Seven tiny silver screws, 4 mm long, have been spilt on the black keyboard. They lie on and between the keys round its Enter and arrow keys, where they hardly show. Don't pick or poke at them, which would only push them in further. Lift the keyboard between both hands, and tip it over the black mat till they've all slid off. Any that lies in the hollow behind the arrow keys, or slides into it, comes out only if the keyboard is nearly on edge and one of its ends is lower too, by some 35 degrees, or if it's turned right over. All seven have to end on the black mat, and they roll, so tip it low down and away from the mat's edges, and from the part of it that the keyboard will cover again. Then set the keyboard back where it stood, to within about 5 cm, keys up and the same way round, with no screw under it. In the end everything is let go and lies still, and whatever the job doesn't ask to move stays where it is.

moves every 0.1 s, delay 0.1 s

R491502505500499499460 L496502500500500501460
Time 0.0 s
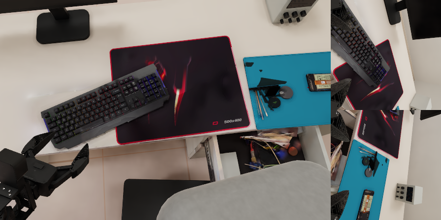C572 R630660281470557577593500536093e594642172 L440660284527557577595499468093e442622153

R481504511500497497460 L491503501500501501460
R464507520499494495460 L485507501500502502460e480486498
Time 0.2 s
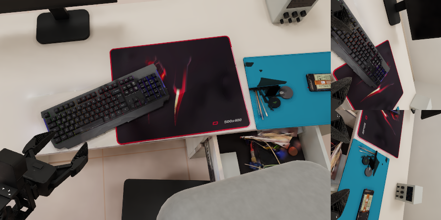C572 R629660282471557576593499536079e594642172 L439661284527557577595500468079e441622153

R454509525498492494460e514492495 L479508501501502503460e475482498
R443510530499489493460e523490498 L475513499499502503460
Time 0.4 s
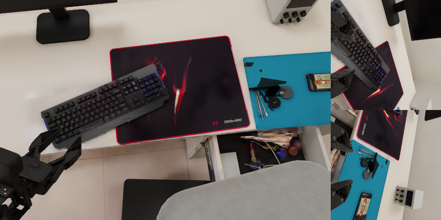C572 R622661287471559575592495539051e595642172 L436661285527557578594502466051e438620153

R437513530498488492460 L473514500499503503460
R434514531498487492468 L472513502499503504468e477491506
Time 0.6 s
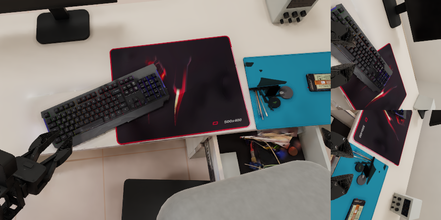C572 R612664293470562573589490545025e600640172 L431664284527558577593503464025e434617153

R433511533499486492483 L472512502499503504482e477491507
R435512533499486492500 L473514501498504504500
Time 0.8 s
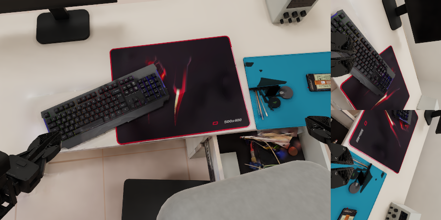C572 R601667300469565569584485552002e605641176 L426666285527558576593506462002e430616154

R434512533499486492500 L473515502498504504500
R434512533499485491500 L473514503498505505500
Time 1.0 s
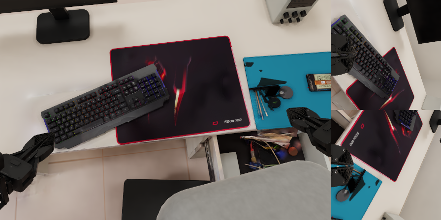C572 R589669307467568566579481559000e612642185 L421669285528560575591508460000e426615156

R435513532499484491500 L474513504497505505500
R436513532499484491500 L474514504496505504500
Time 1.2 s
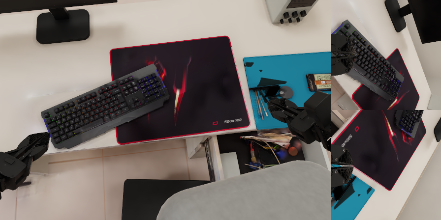C572 R577672313466571562571477566000e617643198 L416672286529562573589510456000e422615158

R437514532499484491500 L474514505496506504500
R437514532500482490500 L474515505496507505500
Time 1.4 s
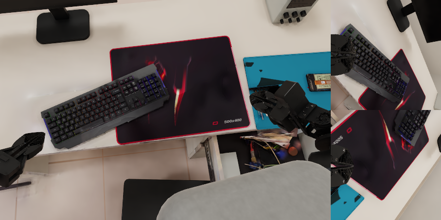C572 R565675320464574557562474574000e619643212 L411675287530565570587511452000e417614161

R439516532500482490500 L475516505495508505500
R440517530499481490500 L476518505493508504500
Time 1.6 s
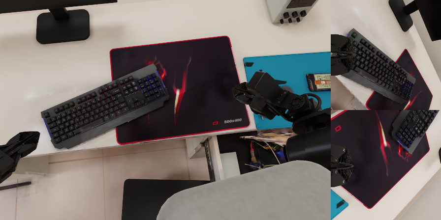C572 R554678327463576552551470580000e617642227 L406678288531568566584513447000e413613165

R440517530499479490500 L477518506492509505500
R443518528499479490500 L479519506491510505500
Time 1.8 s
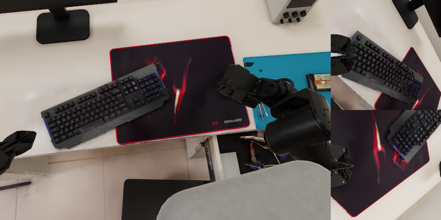C572 R542682333461579546538468587000e613640239 L401682288533573560580512442000e408612170

R448519526499479490500 L481519506490511504500
R452520523500479491500 L482520506489512504500
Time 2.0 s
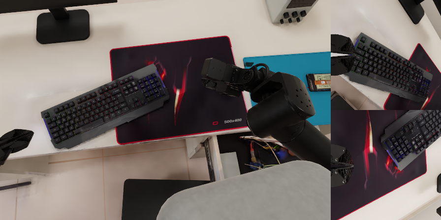C572 R530685338460582540522467592000e607637250 L397686289534578553576511435000e402610177

R457520522500479491500 L484519507488512504500
R462521517499479492500 L487519506487513504500
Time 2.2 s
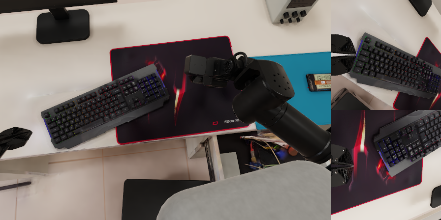C572 R521689343459585533506466594000e601634258 L394690290536582543570507428000e397608185

R466520516500479493500 L489519506487514504500
R475519512499482494500 L491518506487513503500
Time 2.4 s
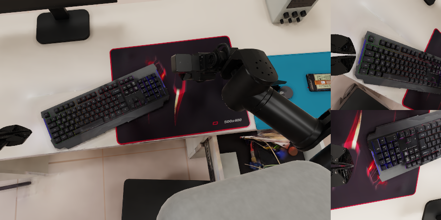C572 R513693347458587527489466593000e595631265 L392693291538587532562502422000e392605194

R480517508499483495500 L493516505487511502500
R486513506500487496500 L495513504489509502500
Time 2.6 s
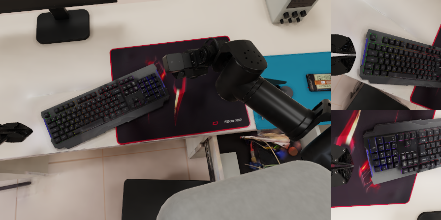C572 R507696349458588521476467591000e589628269 L391697293539590521555496417000e389601204

R490511504500490496500 L496511502491508502500
R493508501499493497500 L496508500494506502500
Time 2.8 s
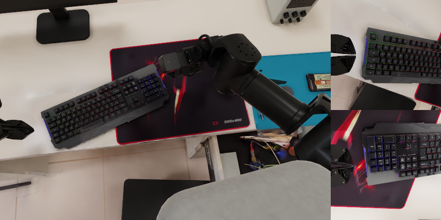C572 R505699350458589517467467589000e585626272 L391699294540591513550490414000e388596214

R496506501499495498500 L494505498495504502500
R499504500 L496503497497502501500
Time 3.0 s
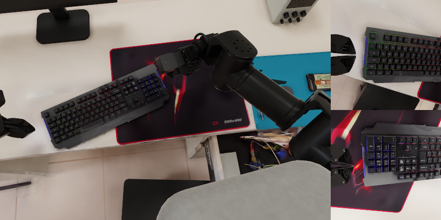C572 R503700350458590515463468587000e582624273 L391700294540591509547488413000e387590221

R500502499e502495503 L495502496497501502500e500499501
R499501498e503496502 L496504495e499511489
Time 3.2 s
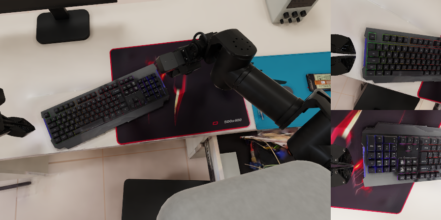C572 R503700350458590514462469587000e581624274 L390700294539592507546487412000e387586226

Le499510486
Le499505491
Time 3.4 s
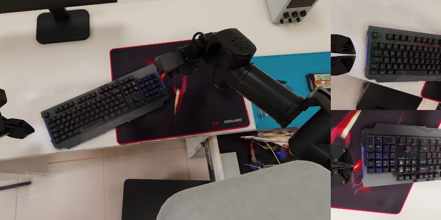C572 R503700350459590514462469587000e581623274 L389701294538592506547486413000e387588225

Le499503493
Le499502494
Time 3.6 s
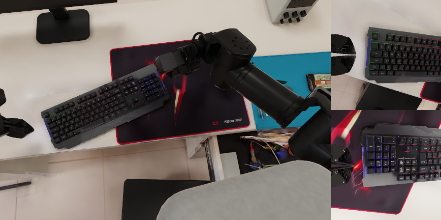C572 R503700350459590514461469587000e581623274 L389701294538592506547487413000e387588225

Le499502494
Le499502494
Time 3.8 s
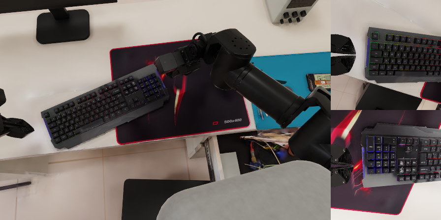C572 R503701350459590514461469587000e581623274 L389701294538592506547487413000e387588225

Le499501495
Le499501495
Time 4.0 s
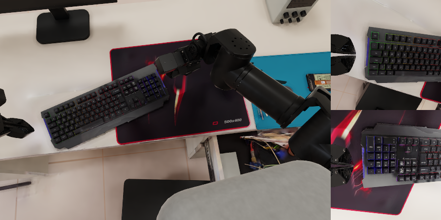C572 R503701350459590514461469587000e581623274 L389701294538592506547486413000e387588224

hold
hold
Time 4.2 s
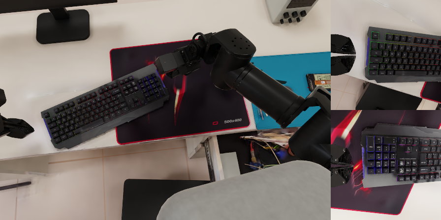C572 R503701350459590514461469587000e581623274 L389701294538592506547486413000e387588224

hold
hold
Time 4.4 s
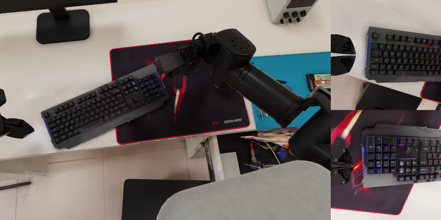C572 R503701350459590514461469587000e581623274 L389701294538592506547486413000e387588224

hold
hold
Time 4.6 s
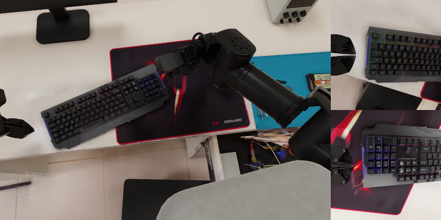C572 R503701350459590514461469587000e581623274 L389701294538592506547486413000e387588224

hold
L499499500e500500499
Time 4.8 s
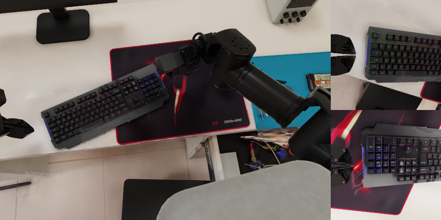C572 R503701350459590514461469587000e581623274 L389701294538592506547486413000e387588224

L497498499e500500498
L493498498501500501500e499499496
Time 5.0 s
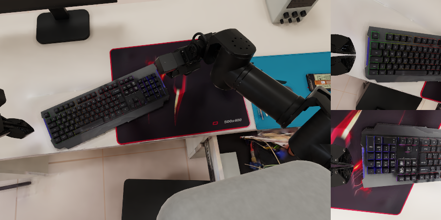C572 R503701350459590514461469587000e581623274 L389701294538592506547486413000e387588224

L489497497501499502500e499499494
L486496496e499500493
